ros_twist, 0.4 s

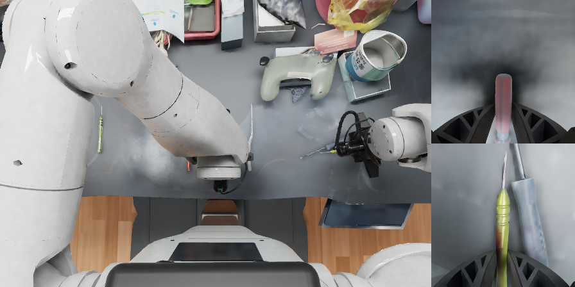R 215 -343 12, 0 0 -100, 98 18 0, 10. L 188 -2 13, 0 -1 -100, 0 100 -1, 25. Camera 142 -6 854, 10 2 -99, 0 -100 -2

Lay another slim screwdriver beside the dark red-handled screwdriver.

right_twist: {linear: {x: -0.001, y: 0.000, z: 0.015}, angular: {x: 0.00, y: 0.01, z: 0.00}}
right_gripper: {position: 0.000}
left_twist: {linear: {x: 0.002, y: 0.001, z: 0.062}, angular: {x: 0.00, y: 0.00, z: 0.00}}
left_gripper: {position: 0.025}
